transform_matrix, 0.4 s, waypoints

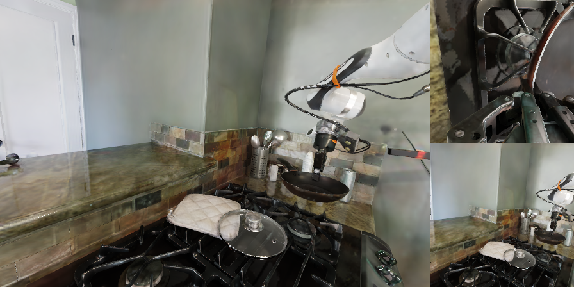R 388 -346 172, 0 47 -88, 2 88 47, 4. Camera 294 402 400, 60 -78 -19, -78 -62 7
matrix: -1.000 0.015 0.000 0.388 0.013 0.884 0.468 -0.346 0.007 0.468 -0.884 0.172; gripper: 0.004

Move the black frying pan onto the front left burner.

matrix: -1.000 -0.022 -0.012 0.394 -0.025 0.884 0.467 -0.189 0.000 0.468 -0.884 0.173; gripper: 0.000
